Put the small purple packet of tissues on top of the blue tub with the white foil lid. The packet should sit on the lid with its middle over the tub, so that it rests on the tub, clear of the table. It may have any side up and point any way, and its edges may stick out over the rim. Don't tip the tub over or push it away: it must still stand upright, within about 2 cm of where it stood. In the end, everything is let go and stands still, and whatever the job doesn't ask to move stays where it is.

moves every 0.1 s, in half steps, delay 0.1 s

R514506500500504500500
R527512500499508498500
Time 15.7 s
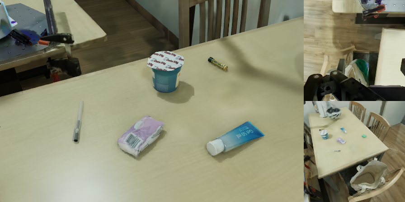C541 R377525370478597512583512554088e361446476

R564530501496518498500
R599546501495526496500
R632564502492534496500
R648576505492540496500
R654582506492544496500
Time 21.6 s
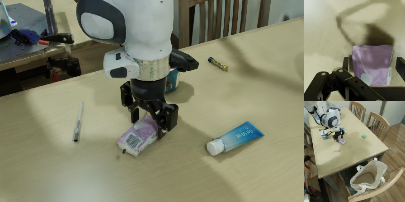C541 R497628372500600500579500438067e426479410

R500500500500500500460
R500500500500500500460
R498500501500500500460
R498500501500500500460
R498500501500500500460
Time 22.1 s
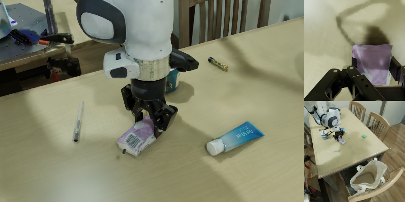C541 R497628372500600500579500438053e426478411

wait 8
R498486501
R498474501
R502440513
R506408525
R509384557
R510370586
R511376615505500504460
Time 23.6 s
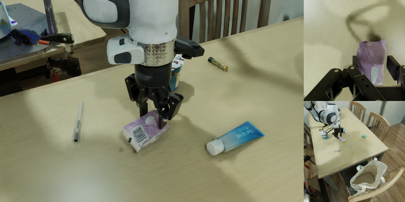C541 R501618374501600498579498439046e424474414

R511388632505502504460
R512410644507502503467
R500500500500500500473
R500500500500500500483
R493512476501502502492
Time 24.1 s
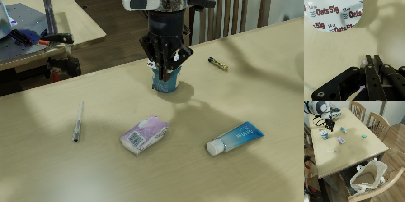C541 R506604390501600497580497439004e421464425

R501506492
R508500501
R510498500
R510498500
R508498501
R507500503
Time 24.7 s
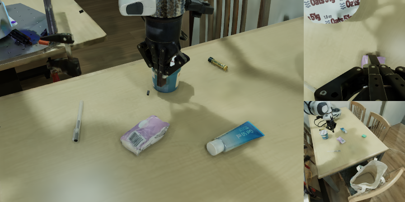C541 R505604387501600496579497438000e421464424

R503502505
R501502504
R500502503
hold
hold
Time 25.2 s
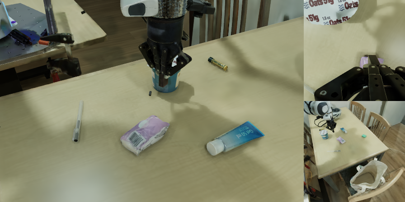C541 R506605388501600497580498439000e421465424

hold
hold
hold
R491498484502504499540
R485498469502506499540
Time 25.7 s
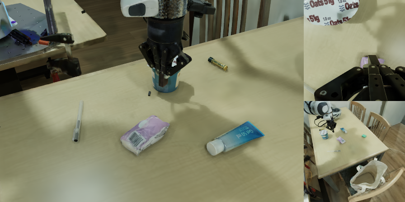C541 R506605388501600498579498439003e421465423

R473498441503512500540
R463498421503518500540
R463498416503520500540
R464500418503518500540
R474502440501512502540
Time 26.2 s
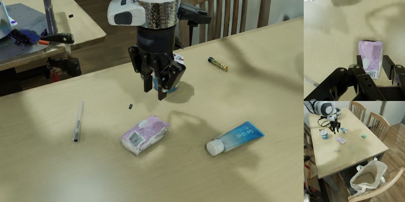C541 R500604375501600500572500431047e419465419

R484504460501508502540
R495504479500504500533
R499504491498502501524
R499502496498502501515
R499502496498502501507
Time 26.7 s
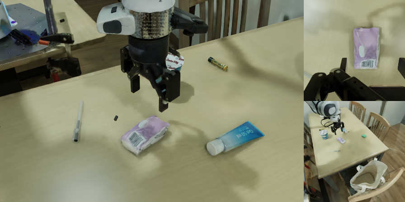C541 R498604370501600502570501429085e418466417

R499502496
R499502496
R499502496
hold
hold
hold
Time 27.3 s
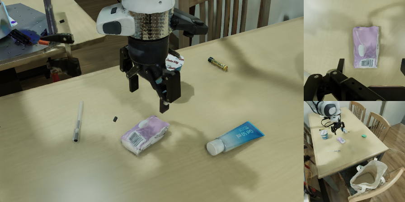C541 R498605370500600501570501429088e418466417

hold
hold
hold
hold
R501508502
R502518503
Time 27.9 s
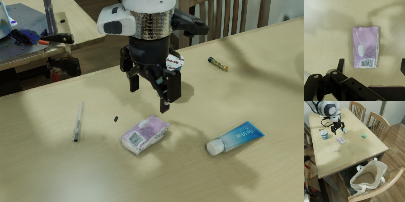C541 R498605370500600501570501428088e419467417

R506542505500498500500
R511562505
R515578504
R517590503
R517588500
